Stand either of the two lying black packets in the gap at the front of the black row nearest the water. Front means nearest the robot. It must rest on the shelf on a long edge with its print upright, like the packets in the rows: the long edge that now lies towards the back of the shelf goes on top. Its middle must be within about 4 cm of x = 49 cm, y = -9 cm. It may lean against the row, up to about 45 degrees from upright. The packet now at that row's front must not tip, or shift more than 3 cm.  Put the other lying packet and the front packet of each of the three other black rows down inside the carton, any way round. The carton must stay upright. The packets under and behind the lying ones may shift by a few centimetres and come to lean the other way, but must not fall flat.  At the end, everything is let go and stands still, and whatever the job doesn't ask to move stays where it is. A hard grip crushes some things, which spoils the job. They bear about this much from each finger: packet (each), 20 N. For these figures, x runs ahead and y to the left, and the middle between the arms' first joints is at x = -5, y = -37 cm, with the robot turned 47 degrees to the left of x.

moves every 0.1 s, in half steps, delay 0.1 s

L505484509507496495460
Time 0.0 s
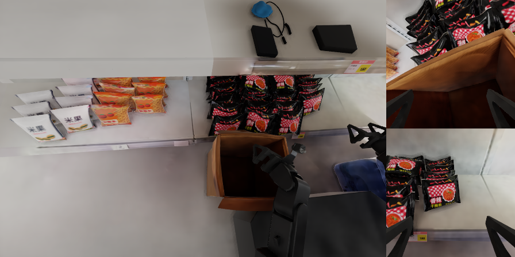C568 R694654322491538592599500510099e716650203 L583654291491563577588541476099e562643183

R500494504 L509468515511494489460
R500494504 L521442534522492484462
R500496502 L525416553532490483483
L524438568522504504500
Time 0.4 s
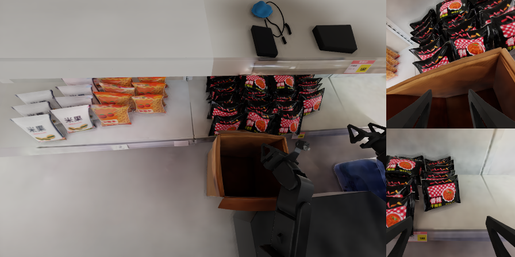C568 R694654322491538592599500510099e716650203 L586646297493554584592536484045e564644188

R500496502 L519470574509520529500
L518502584500534546500
L506524583493536556500
L502528585491536557500
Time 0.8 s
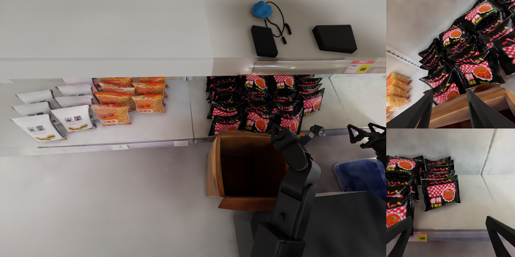C568 R694654322491538592599500510099e716650203 L592641313496548588574560470045e560642205

L508526585491536555500
L506528585493534556500
L504530585491532553500
L504542585490528547500
